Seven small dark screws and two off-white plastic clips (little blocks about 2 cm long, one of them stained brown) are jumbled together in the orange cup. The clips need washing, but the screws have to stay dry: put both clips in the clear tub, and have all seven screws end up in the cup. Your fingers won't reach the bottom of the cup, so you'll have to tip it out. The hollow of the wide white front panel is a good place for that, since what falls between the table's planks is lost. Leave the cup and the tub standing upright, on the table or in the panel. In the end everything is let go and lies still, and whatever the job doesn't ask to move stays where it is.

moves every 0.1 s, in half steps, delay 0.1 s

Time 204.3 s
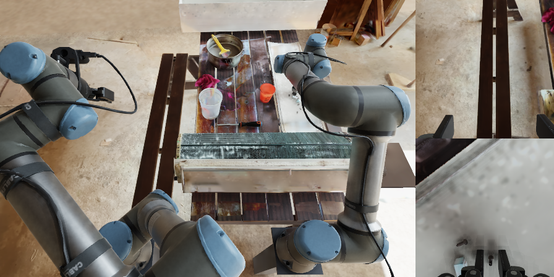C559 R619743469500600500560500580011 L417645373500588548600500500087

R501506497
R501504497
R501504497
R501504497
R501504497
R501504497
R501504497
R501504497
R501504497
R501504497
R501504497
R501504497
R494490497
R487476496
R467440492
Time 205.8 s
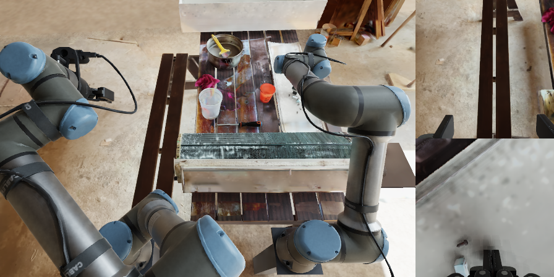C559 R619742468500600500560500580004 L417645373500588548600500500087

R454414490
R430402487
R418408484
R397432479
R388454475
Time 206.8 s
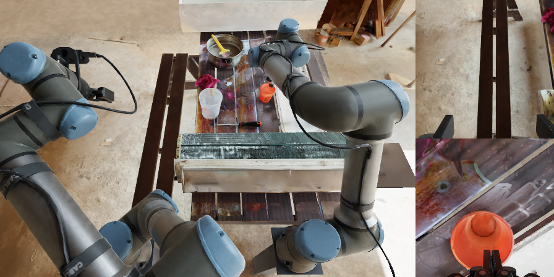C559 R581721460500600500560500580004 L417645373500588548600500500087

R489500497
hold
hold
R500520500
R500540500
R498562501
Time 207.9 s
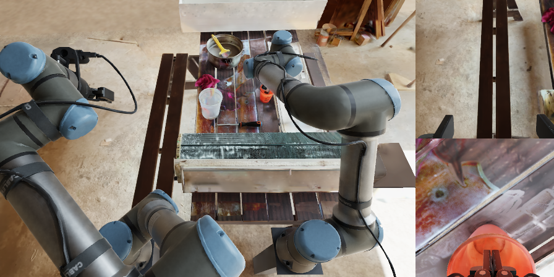C559 R578734460500600500560500580004 L417645373500588548600500500087

R500506500499500498506
R500504500498500501495
hold
hold
hold
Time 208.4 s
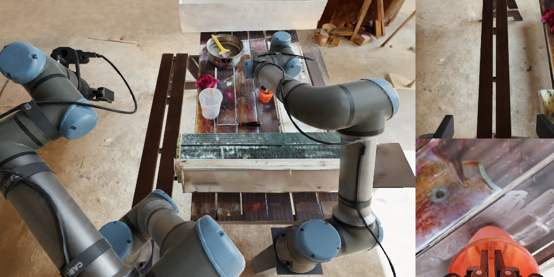C559 R578734460500600500560500580010 L417645373500588548600500500087

hold
R501482502
R501464502
R522428500500492500512
R547404500502486499512
R595430501502476499511
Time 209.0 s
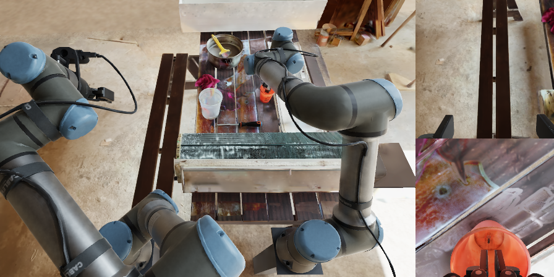C559 R580727460500600499558500581016 L417645373500588548600500500087

R624472501500470500500
R643524498500472500500
R637548499500478500500
R619574499500490500500
R606584500
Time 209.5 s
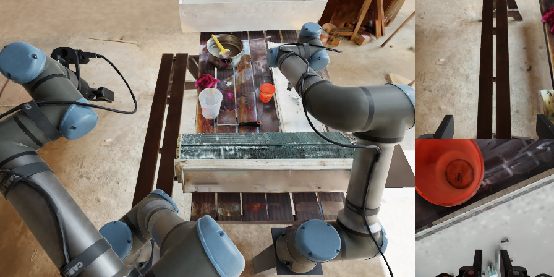C559 R608726460501600500542500591022 L417645373500588548600500500087

R562566497
R528540497
R501514497
R499508498
hold
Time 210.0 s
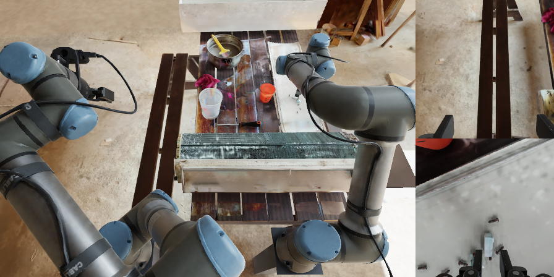C559 R619737460500600500541500591022 L417645373500588548600500500087

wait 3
R493506504
R484512508
R480520510
R482520509
R491518505
R495518503
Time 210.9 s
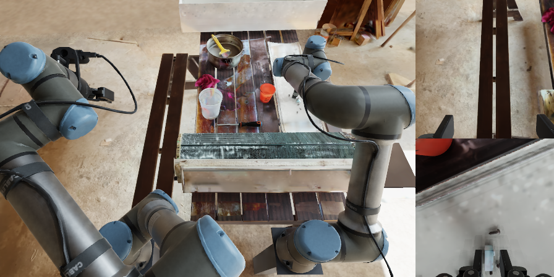C559 R616741461501600500541500591022 L417645373500588548600500500087

R498514501
R498512501
R499506498501500502479
R499504498501500502479
R500502500500500500480
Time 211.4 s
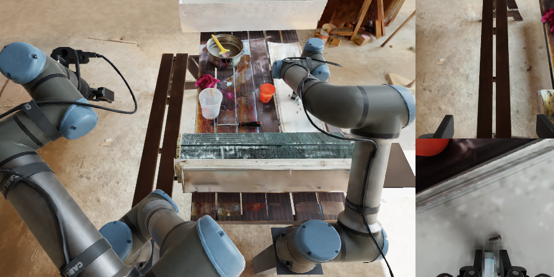C559 R615743461500600500541500591016 L417645373500588548600500500087

R500498500500500500490
R500498500500500500490
R498498501500500500490
hold
hold
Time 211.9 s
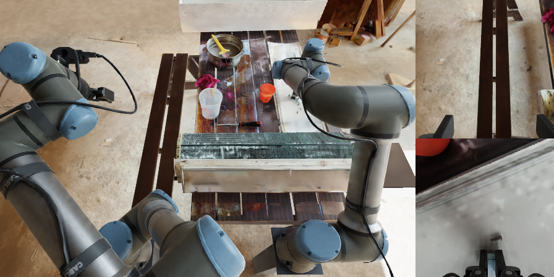C559 R616743461500600500541500591011 L417645373500588548600500500087

hold
hold
R488486499
R476474497
R445444490
R426424482
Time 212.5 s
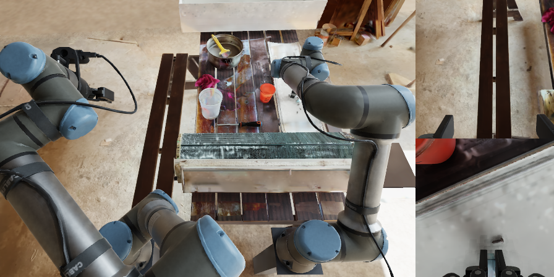C559 R613740461500600500541500591011 L417645373500588548600500500087

R407404476
R405400477
R397404474
R393410476
R381426474
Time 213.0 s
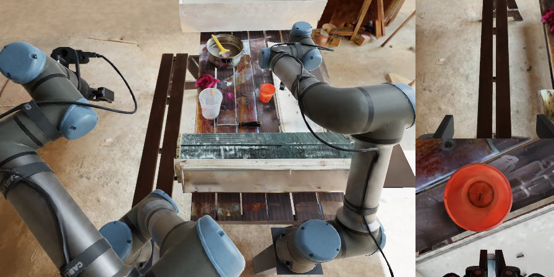C559 R592719456500600500541500591011 L417645373500588548600500500087

R374442473
R365466470
R365484469
R362498468
R362502468
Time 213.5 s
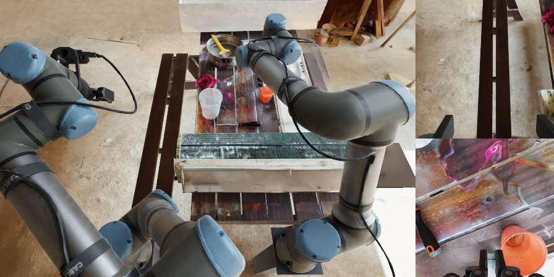C559 R562710450500600500541500591011 L417645373500588548600500500087

R362504468
R362504468
R360504469
R360504469
R364504471
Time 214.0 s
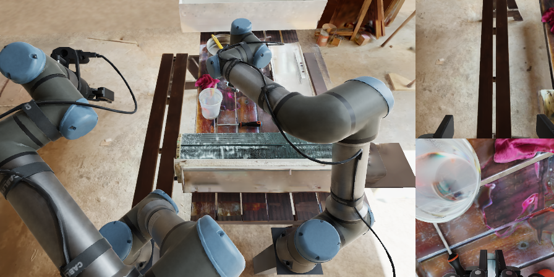C559 R531710443500600500541500591011 L417645373500588548600500500087

R370504470
R403504478
R431504484
R472504494
R487504497
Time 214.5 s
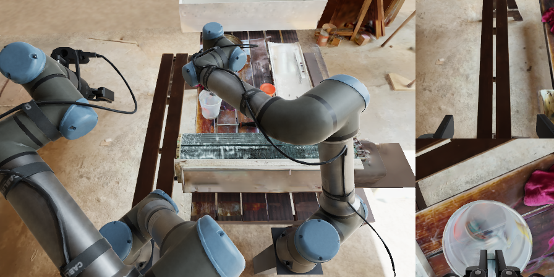C559 R508710438500600500541500591011 L417645373500588548600500500087

hold
hold
R500530500
R500556500
R500582500
R500586500
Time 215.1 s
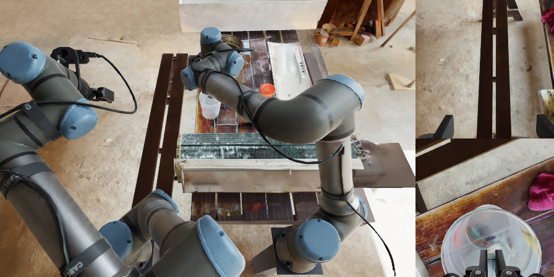C559 R507716438500600500541500591011 L417645373500588548600500500087

R500570500
R500550500
R500522500500500500514
R502512499500500500505
R502502499500500500505
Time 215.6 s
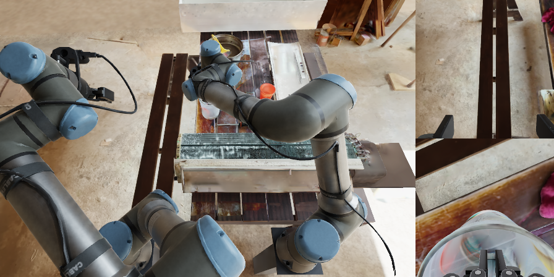C559 R507728438500600500541500591015 L417645373500588548600500500087

hold
hold
hold
hold
hold
